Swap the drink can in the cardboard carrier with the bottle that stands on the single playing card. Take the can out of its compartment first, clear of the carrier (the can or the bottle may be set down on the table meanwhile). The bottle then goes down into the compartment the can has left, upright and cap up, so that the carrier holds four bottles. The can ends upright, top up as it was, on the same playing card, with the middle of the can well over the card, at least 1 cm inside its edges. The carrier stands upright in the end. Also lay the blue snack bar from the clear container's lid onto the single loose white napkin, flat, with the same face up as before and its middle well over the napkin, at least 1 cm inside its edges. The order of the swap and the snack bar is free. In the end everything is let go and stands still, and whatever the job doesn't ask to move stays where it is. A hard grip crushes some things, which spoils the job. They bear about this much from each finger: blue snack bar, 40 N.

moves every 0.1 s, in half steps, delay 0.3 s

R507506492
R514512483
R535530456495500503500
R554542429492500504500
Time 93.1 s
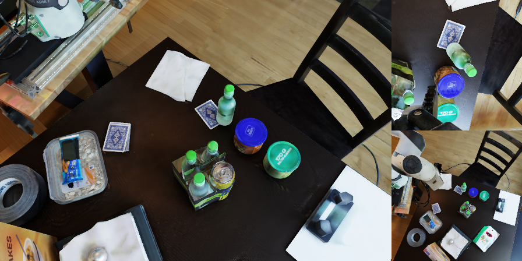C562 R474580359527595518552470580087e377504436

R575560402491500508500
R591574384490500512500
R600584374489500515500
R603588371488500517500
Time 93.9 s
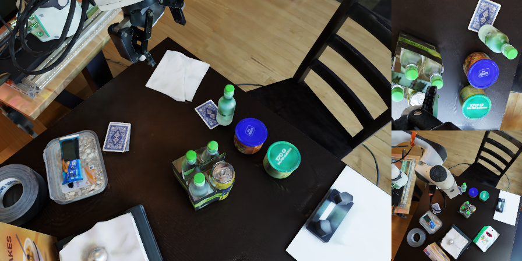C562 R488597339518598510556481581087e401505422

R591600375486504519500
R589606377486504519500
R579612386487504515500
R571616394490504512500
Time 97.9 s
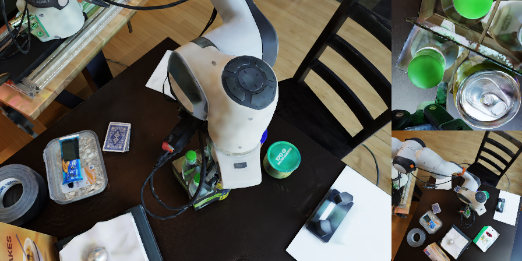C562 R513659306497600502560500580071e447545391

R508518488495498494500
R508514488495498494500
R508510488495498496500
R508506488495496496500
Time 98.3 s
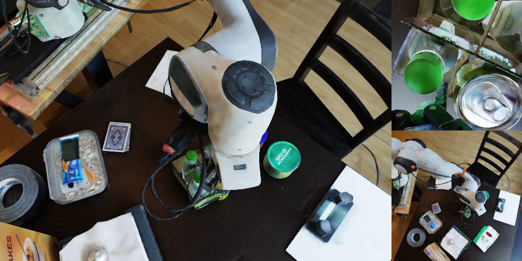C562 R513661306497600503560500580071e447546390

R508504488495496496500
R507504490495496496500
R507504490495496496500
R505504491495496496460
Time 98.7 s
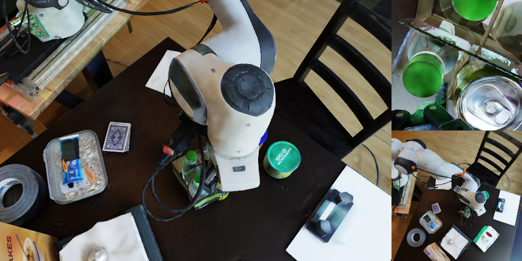C562 R513662306498600503560499580071e448547390

R502504494497498497460
R499502497498498499460
R497502501500500500460
R497502501500500500460
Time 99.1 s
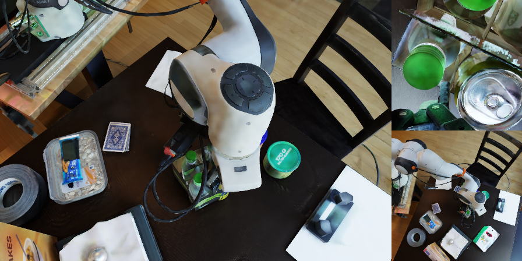C562 R515663305499600500559500580063e448547390

R497502501500500500460
hold
hold
hold
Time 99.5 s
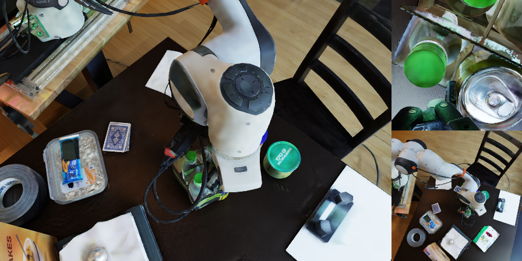C562 R515663305499600500559500581058e448547390

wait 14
R495488503
R495476503
R492454506502500501490
R491432510503500503490
R491410508
R493392510
R491382510
R489378509
R487380508502498507490
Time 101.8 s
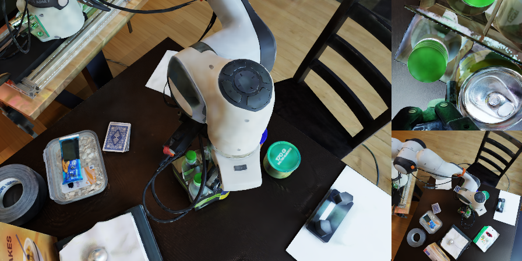C562 R515659305500600500559500581058e447545390

R487384508502498507490
R486384510501498509490
R486384510501498509490
R486366510501500509490
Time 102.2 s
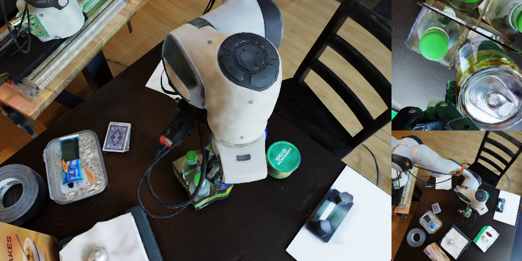C562 R515647305502600501559498580058e444540392

R486346510501500511490
R486322512501500511490
R486304517499502510490
R486312544498502508490
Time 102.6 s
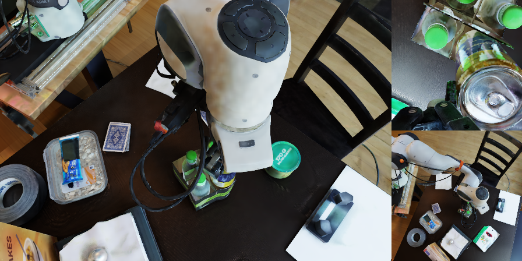C562 R515635305502600502559497581058e441535394

R485328567496504507490
R481376607496504507490
R473418640496504507490
R463468665496504507490
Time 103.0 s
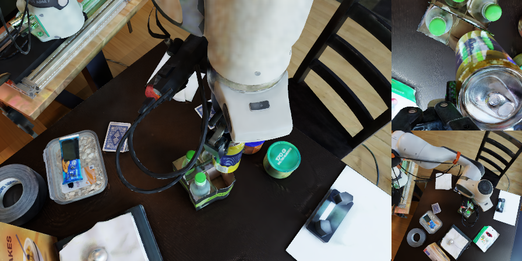C562 R515613307503600502557497582058e437529398

R457496673494506505490
R451516671495506503490
R447526670495506503490
R447528664496504501490
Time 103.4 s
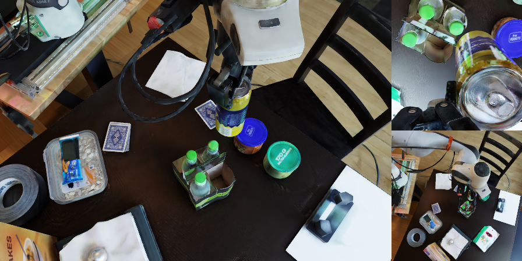C562 R516604325502600501557498582058e430519407

R449530658
R454524634
R457522610496504501490
R463510572496504501490
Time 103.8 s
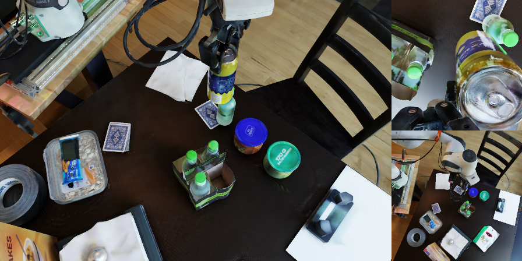C562 R512612349501600501557498582058e421511418

R470502541497506503490
R479486514495506503490
R487476500496506501490
R495468496494504500490
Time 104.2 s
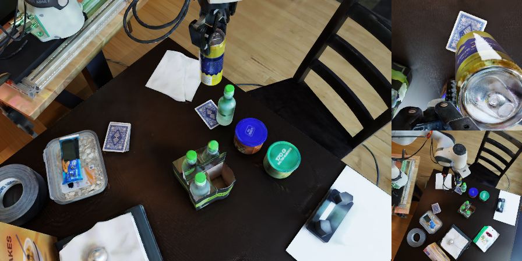C562 R508621366500600502557498582058e414507423

R495466496494504500490
R495466496494504500490
R495466496496504501490
R496470499
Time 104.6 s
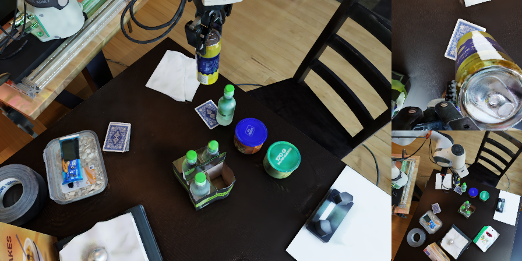C562 R506622368500600503557498582058e413507423

R494480500
R491490501
R491498501
R496504501
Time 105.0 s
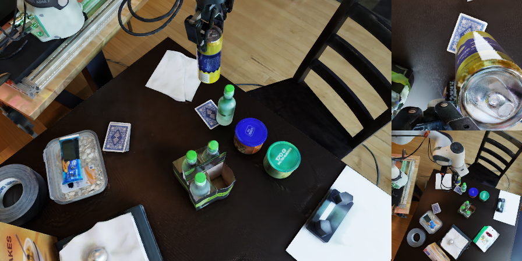C562 R507619367501600500559499581058e411506424

R498504499
hold
R503502499
R504502499
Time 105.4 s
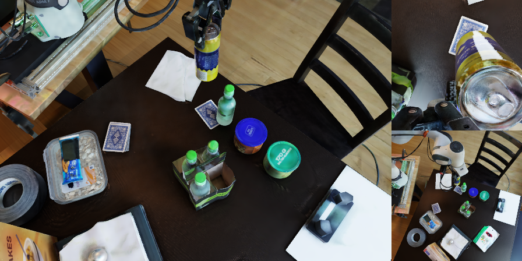C562 R505618368500600500559500581058e410506424

R505502497
R505502497
R503502497
R503502497
R503502497
R505514497
R506526495
R508552494
R511576493497500497490
R513566493
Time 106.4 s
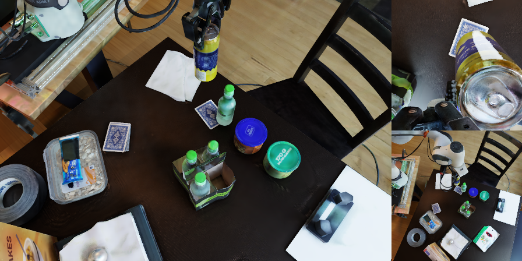C562 R505619368499600501559500581058e411506424

R509578497
R506582500
R508564502500500494490
R507572504502500494490
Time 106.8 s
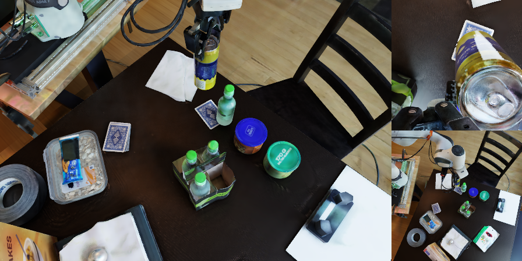C562 R505629367497600500559502581058e416508422

R508580507502500492490
R508564507502500492490
R508572507502500492490
R508570507502500492490
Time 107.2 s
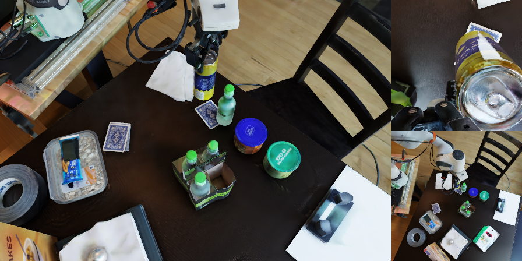C562 R505638366497600499559503581058e421510421

R508564507502498492490
R506560506502498492490
R505552506502500492490
R505546504502500492490
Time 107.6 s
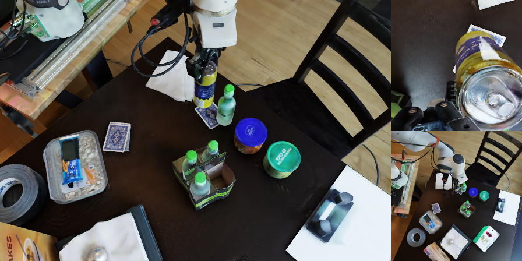C562 R505648366496600499559503581058e427513419

R503530503502500492490
R503526503502500492490
R505522504502500492490
R505522504502500492490
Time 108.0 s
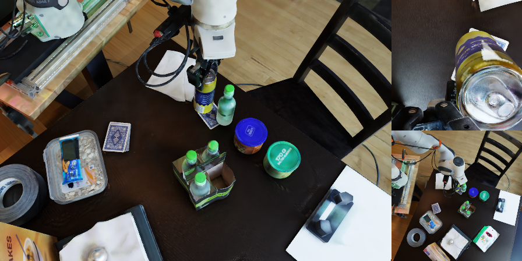C562 R505655367496600499559503581058e432516418

R505520504502500492490
R504520501502500492490
R504518501502500492490
R504516501503500490490
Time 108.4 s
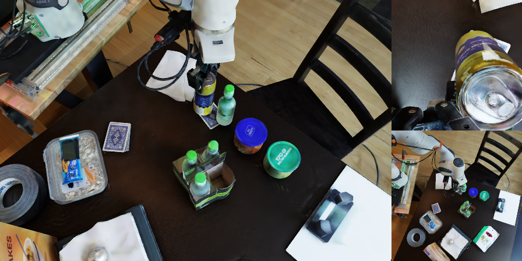C562 R505658367496600499559503581058e433517418

R504516501503500490490
R504512501502500492490
R502508501502500492490
R502506501502502492490
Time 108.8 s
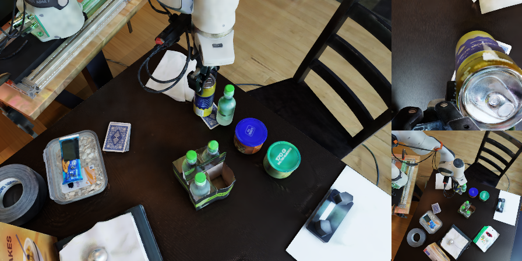C562 R506661367496600499559503581058e435518417

R504504499502502492490
R504504499502502492490
R504504499502502492490
R500502500502500494490
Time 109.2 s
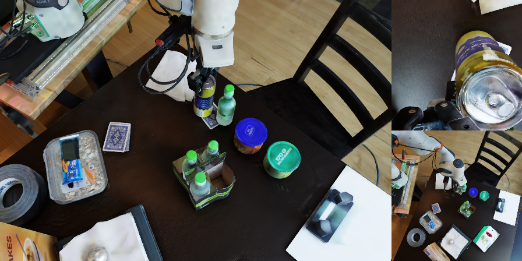C562 R505661367496600499558503581058e435518417

hold
R495500503
R497500503
R499498504
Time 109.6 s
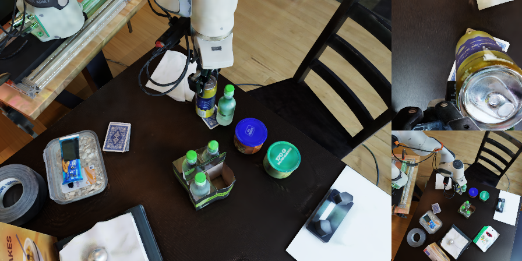C562 R506662367499600500559501581058e435518416

R499496502
R499496502
R500496500
R500496500
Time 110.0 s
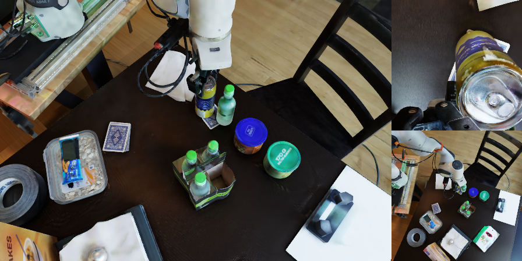C562 R506662367499600500559501581058e435518416

R500496500500500500521
R500496500500500500521
R499494502500500500521
R497496501500500500515
R492492504502500501507
R490486505
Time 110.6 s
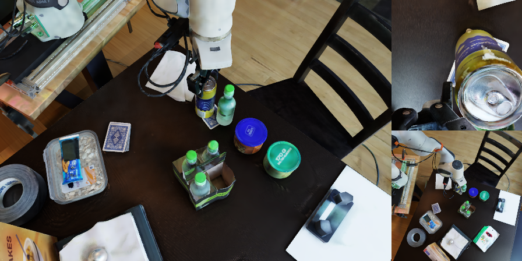C562 R506662367500600500559500581069e435518416

R485458508503500505500
R481428509504500508500
R481402507504500508500
R487386500500500506500
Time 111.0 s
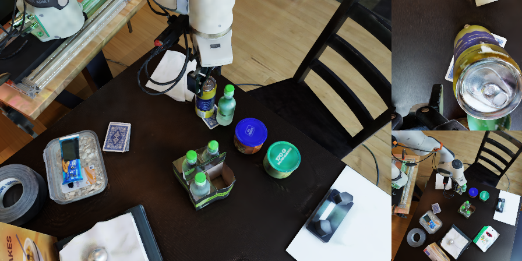C562 R507659367501600500559500581080e432516417

R515404484
R543430469497502503500
R568470458496502505472
R578504451496502507472
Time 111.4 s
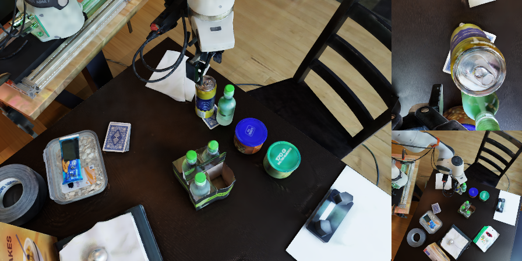C562 R507646368502600502558498581080e426513419

R568526456497504510475
R556536463499504510484
R537536474499504510493
R524528484501504509500
